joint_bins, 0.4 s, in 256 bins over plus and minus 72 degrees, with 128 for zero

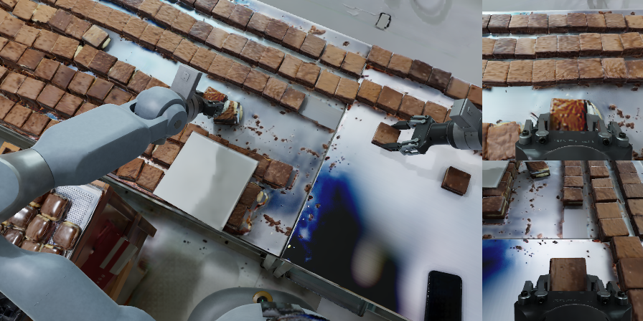R joints -134 -26 89 81 58 -14 -54, 548 -265 67, 21 58 -78, 94 -35 0, 52. L joints 112 46 -65 -102 -127 24 -15, 600 186 86, 53 -23 -82, -40 -92 0, 54. Camera 110 66 1070, 32 3 -95, 9 -100 0

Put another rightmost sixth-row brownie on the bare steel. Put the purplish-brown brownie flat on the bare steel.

130 140 125 126 120 137 118 127 130 140 119 110 113 115 108 128
